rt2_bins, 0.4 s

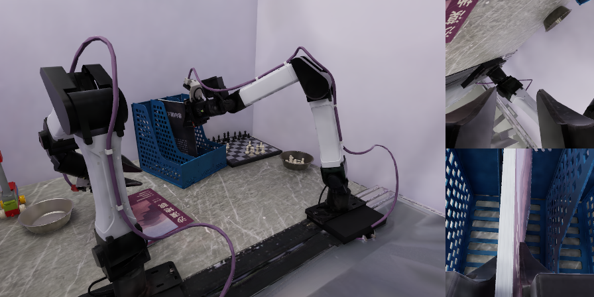R 478 -17 206, 87 38 -31, 41 -91 5, 6. L 271 220 138, 21 -77 -61, 73 -29 62, 36. Camera -449 343 506, 81 -45 -38, -49 -87 0

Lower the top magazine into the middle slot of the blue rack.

0 128 129 117 127 128 128 255 128 128 128 128 128 128 148
